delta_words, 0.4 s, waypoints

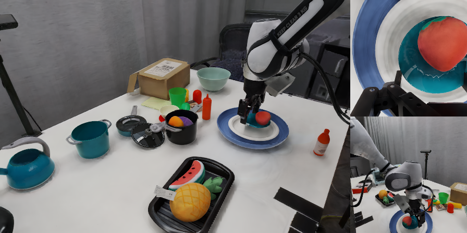R 268 457 714, 1 100 0, -71 1 -71, 82. Camera 500, -1 53 85, 100 2 0

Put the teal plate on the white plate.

R left 6 down 23 away 1 tipleft 1 close 12
